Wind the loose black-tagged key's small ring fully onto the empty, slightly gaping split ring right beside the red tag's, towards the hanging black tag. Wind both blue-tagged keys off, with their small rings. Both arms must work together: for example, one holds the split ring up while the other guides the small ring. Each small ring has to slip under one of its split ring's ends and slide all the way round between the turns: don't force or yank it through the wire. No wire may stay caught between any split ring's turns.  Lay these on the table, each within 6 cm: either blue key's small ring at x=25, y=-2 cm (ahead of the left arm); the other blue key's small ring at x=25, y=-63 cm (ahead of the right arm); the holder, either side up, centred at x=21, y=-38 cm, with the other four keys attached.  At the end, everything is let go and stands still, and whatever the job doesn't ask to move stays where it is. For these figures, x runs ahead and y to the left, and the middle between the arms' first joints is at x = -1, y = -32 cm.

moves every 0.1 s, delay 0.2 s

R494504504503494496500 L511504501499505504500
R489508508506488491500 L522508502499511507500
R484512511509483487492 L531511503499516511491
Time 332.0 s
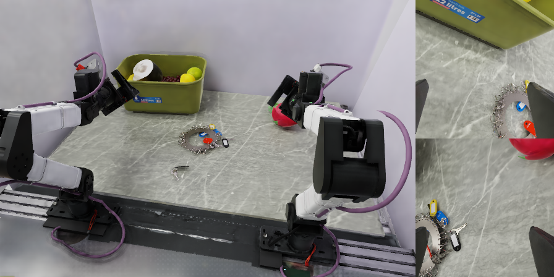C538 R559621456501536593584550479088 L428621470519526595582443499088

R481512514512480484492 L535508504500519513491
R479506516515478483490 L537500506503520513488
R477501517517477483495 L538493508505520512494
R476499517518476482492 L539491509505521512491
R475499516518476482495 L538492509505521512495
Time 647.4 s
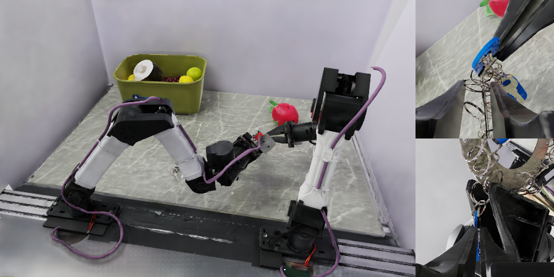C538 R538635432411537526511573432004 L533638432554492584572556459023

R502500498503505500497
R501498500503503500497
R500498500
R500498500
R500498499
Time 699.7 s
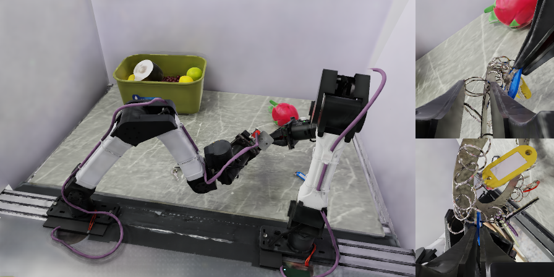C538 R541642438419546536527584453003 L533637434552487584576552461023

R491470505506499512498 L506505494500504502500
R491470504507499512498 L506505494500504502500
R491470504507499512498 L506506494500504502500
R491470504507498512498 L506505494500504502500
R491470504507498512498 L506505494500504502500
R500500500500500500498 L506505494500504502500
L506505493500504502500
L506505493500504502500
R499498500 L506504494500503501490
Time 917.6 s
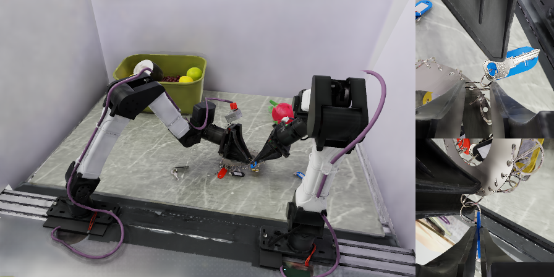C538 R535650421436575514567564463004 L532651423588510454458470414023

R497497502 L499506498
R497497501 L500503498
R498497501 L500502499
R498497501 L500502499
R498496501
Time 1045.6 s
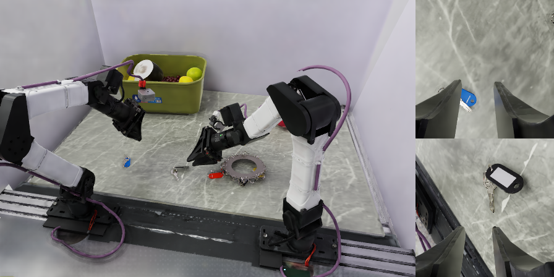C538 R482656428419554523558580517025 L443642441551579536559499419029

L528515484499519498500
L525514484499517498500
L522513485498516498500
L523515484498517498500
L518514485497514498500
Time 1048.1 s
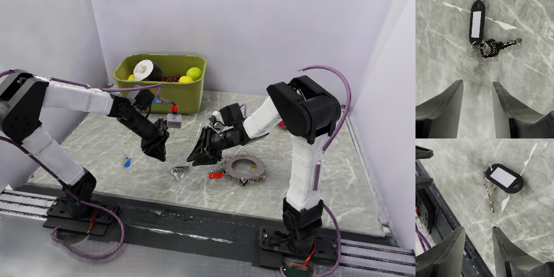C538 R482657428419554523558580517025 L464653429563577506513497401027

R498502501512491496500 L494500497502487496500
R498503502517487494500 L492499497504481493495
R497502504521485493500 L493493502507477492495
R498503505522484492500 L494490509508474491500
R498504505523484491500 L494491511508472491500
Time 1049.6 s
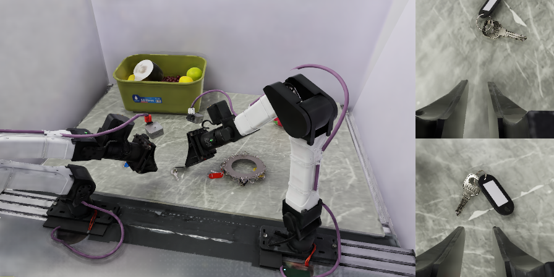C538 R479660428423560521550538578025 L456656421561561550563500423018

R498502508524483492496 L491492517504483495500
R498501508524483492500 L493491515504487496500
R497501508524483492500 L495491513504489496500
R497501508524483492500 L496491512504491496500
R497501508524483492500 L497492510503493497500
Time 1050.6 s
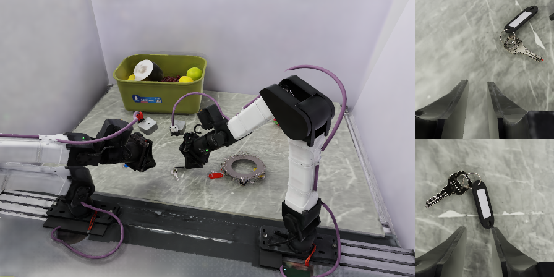C538 R478663429427564523518486597022 L454653424553554565578499437018

R500504505518488494500
R501503504512492496500
R500502504507496498500
R501501503505498500500
R500502502503499500500
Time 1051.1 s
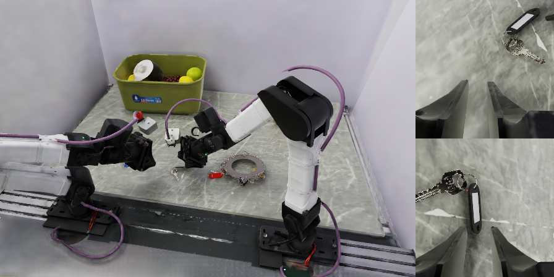C538 R477663430428565525502465594022 L454653424553554566578499438018

R500502502503499500500
hold
hold
hold
hold
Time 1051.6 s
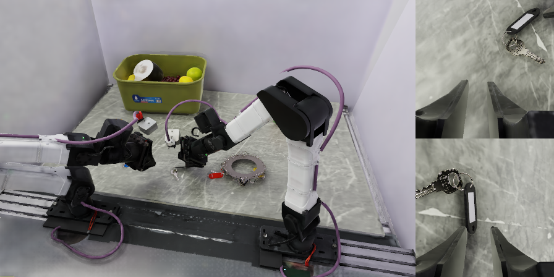C538 R477664431428564526500462593022 L454653424553554566578499438018

hold
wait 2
R500503497
R499505494
R497507495
R496507498
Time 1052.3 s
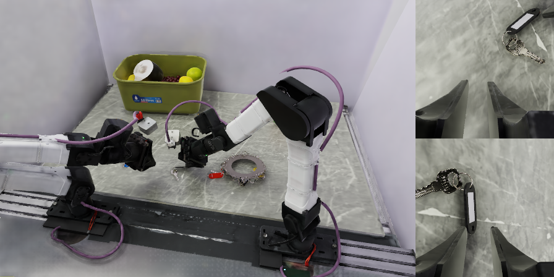C538 R477664431428564527500462592022 L454653424553554566578499438018

R495506503
R495505505
R494504505
R493503505
R494501504
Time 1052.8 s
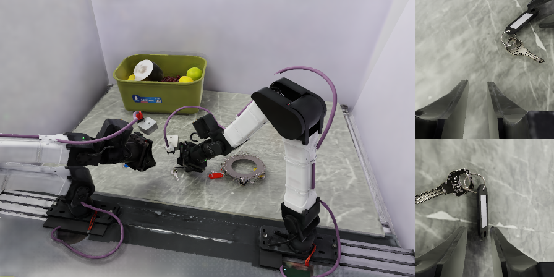C538 R476668430429565526499462592022 L454653424553554565578499437018

R496501503
R498501501
R499502501
hold
hold
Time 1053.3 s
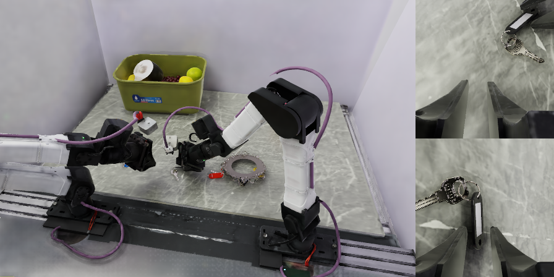C538 R475668431427563527499460592022 L454653424553554565578499438018

R501502498
R501501498
R501501498
R501501498
R501501498
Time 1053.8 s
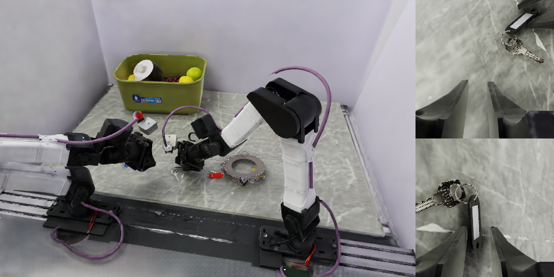C538 R474668431428563527500461592022 L454653424553554565578499437018

R501501498
R501501498
R501501498
R501501498
R501501498499499500493
R501501497499499500493
R501501497500500500490
R501500499500500500494
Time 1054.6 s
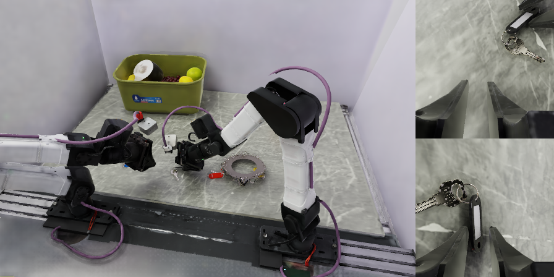C538 R474669431428564526500462592015 L454653424553554565578499437018

hold
R501499501
R501499501
R501499501
R501499501
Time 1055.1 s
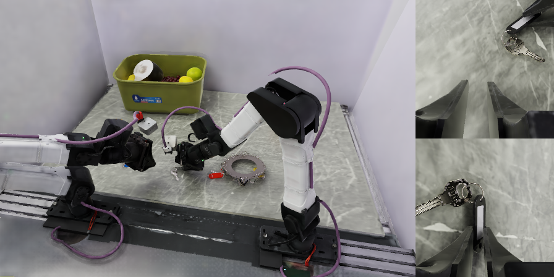C538 R474669430428565525499463593009 L454653424553554565578499437018

R501499501
R501499501
hold
hold
hold
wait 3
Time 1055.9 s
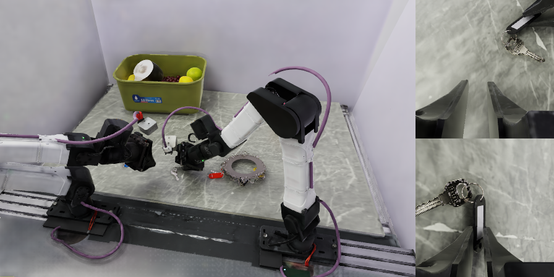C538 R474669430428564526499462593009 L454653424553554565578499437018

hold
R500499500500500500495
R500499501500500500495
R500499500500500500493
hold
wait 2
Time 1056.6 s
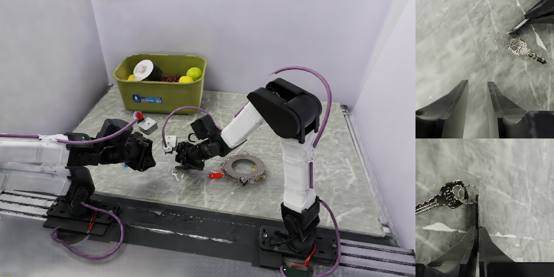C538 R474669430428564526500462592002 L454653424553554565578499437018

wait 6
R500494501499504504499
R500489502497508508499
R500484504495512511499
R498478508495514514499
R497474514497516516499
R497470518498517518499
R497468521499518519499 L507497506502499497500
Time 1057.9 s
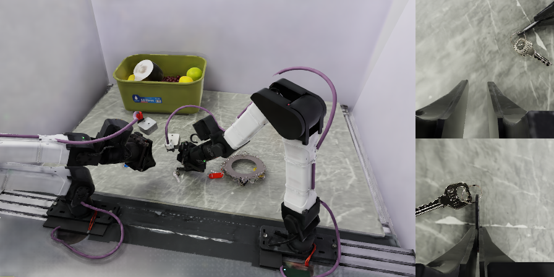C538 R476668428427563527509470595002 L454653424553554565578499437018

R497468523499518519499 L514496512505499495500
R497468525500518519499 L521492518508499493500
R498469526500518519499 L525491521510499492500
R499470526500517519499 L525488523512498490500
R500471527501517520499 L525485524513498488500
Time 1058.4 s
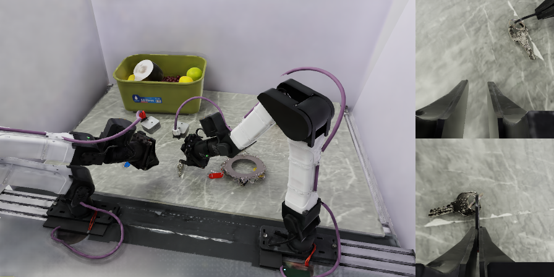C538 R478663432425555537532481593002 L457654426554552566578499437018

R500471527501517520499 L524484524514497487500
R500471527501518520499 L523484524514497487500
R498473523503513516499 L515488517511497490500
R498475523503513515499 L513487515511498490500
R499477522503512514499 L511485514510498490500
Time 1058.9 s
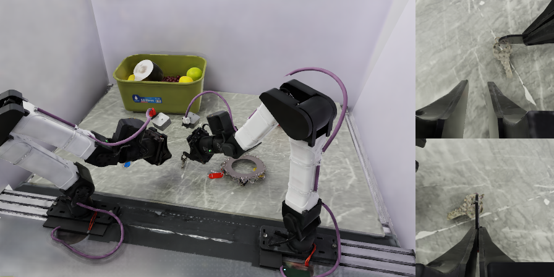C538 R480659437426547548551493586002 L467653433557542571578500438018

R500478522503512514499 L510490513509497492500
R500481519504509511499 L505493509507497494500
R499483516505506509499 L504491508507498494500
R497485513506504507499 L505489508507498494500
R497486512506503506499 L505492507506498495500
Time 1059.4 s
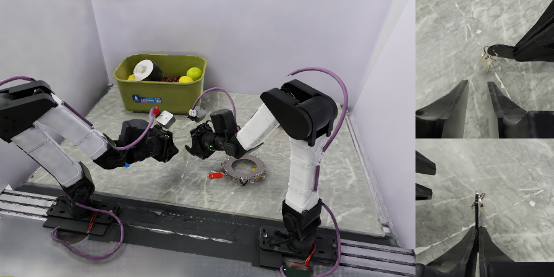C538 R481656441427542554560502580002 L471651438558533574579499439018

R497487511506502505499 L505494507506498495500
R497487511506502505499 L505491508506498495500
R497488510506502504499 L506489508506499494500
R497491508505502503499 L504489506505499495500
R498495505503501502499 L503489505504499495500
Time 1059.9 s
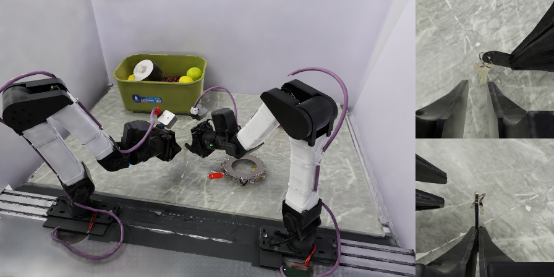C538 R481655442427539556562502579002 L474651440559528576579500439018

R498498503 L502490503504499496500
L502491503503499497500
L501493502503499497500
L501494502502499498500
L500495502
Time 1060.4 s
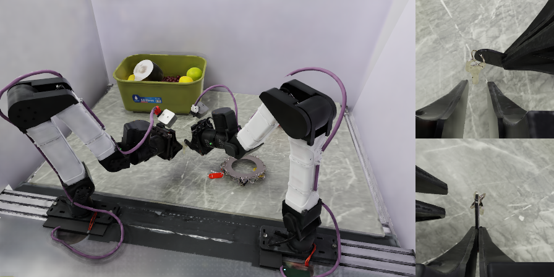C538 R480653444427535559563501578002 L474650441559525577579500439018

L500497501
L500498500
hold
hold
hold
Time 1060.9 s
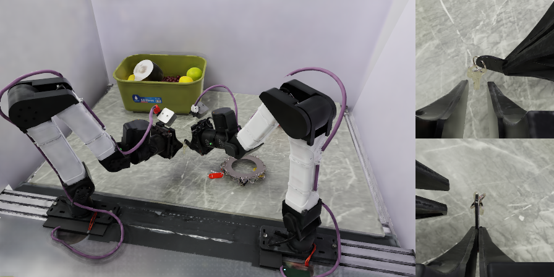C538 R480653444427535559563501578002 L474648441559523578580499440018

hold
L502501501
L504502503
L506504504
L507505506
L507504506
L507502507
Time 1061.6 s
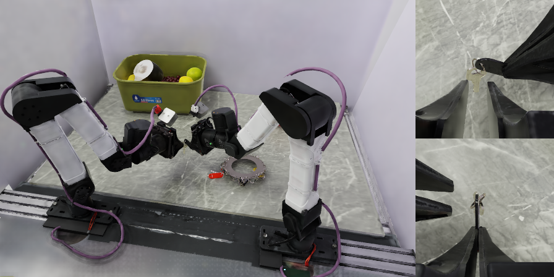C538 R480653444427535559563501578002 L475649442558523578580500440018

L506502507
L506503507
L504503504
L503501503
L502499501
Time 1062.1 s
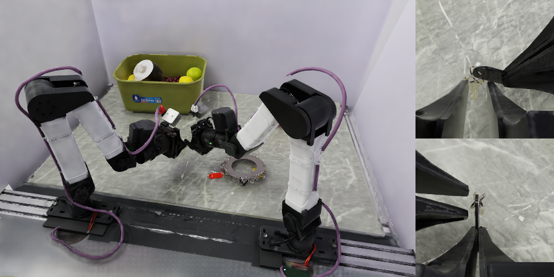C538 R480653444427535559563501578002 L477651444558523578581500441018

L502500501
hold
hold
hold
hold
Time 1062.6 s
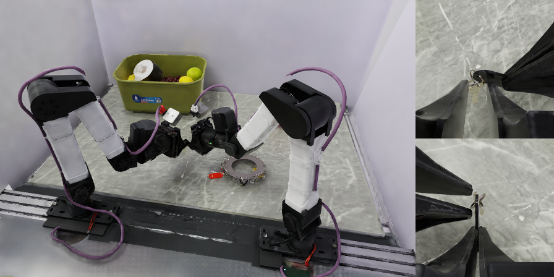C538 R480653444427535559563501578002 L478650445558522579581500441018

hold
hold
hold
hold
hold
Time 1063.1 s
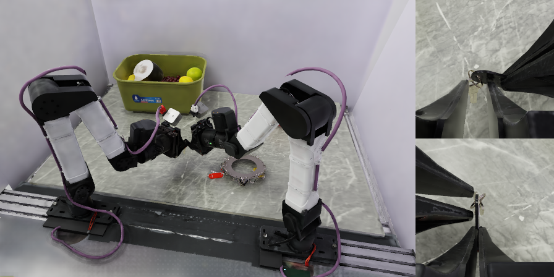C538 R480653444427535559563501578002 L478651445559523578580499440018

L499500501500499500495
L498500502500499500495
L498500502500500500493
L498500501
hold
hold
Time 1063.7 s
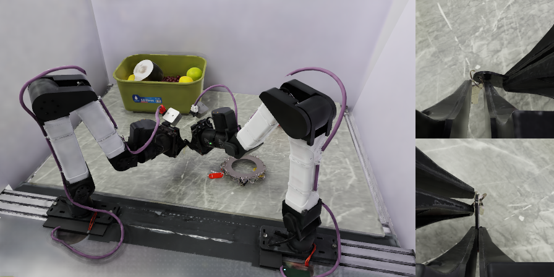C538 R480653444427535559563501578002 L478651445558523578580499440011

hold
hold
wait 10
L499501500500500500495
L499501500500500500495
L499501500500499500495
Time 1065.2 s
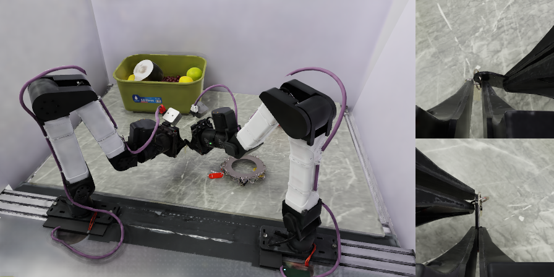C538 R480653444427535559563501578002 L478651445559523578580499440007

hold
hold
hold
L499501500500499499504
hold
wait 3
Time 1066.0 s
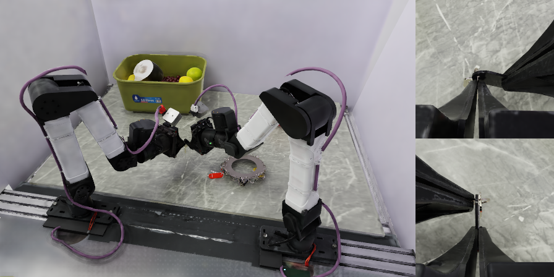C538 R480653444427535559563501578002 L478651445559522577579499439003

hold
hold
hold
hold
hold
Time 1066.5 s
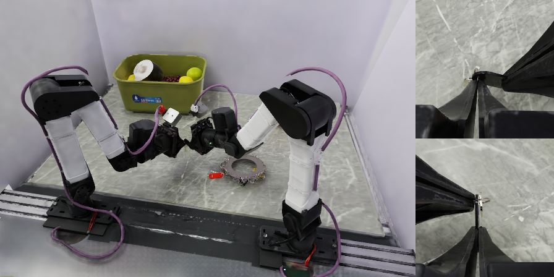C538 R480653444427535559563501578002 L478651445559522578580499439003

R501500500497500502499
R502500501494500505499
R503500502491500507499
R503500503488500509499
R503500504486501510499
R503502503483501511499
R502502502480500514499
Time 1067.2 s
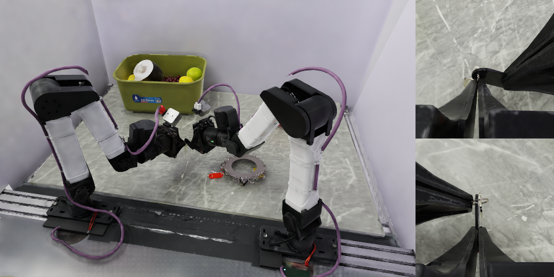C538 R481652445425535557563509577002 L478651445559522578580499440003

R502502501478499516499
R501502500482500512499
R501501499488500508499
R501501500493501504499
R502501500496501502499
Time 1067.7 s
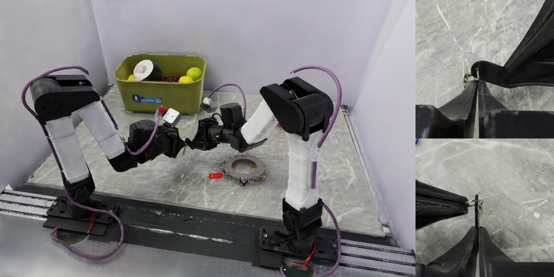C538 R481653446420534549559533573002 L478651445559522578580499440003

R502501500497500502499
hold
hold
hold
hold
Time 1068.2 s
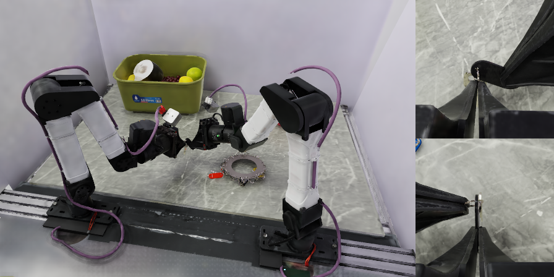C538 R481653446419534548559538572002 L478651445559522578580499440003

hold
hold
R501501501500501499514
R501501501500501499507
R501501501500501499505
